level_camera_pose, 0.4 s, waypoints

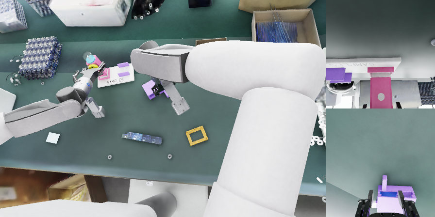R -119 672 324, -7 99 14, -88 0 -48, 48. L -415 645 447, -9 51 85, -99 0 -11, 58. Camera 737, -17 92 34, 98 18 0
R470668331493599514412500452048 L396661362491551585401500489058

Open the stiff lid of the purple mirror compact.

R470669331492599514412500452030
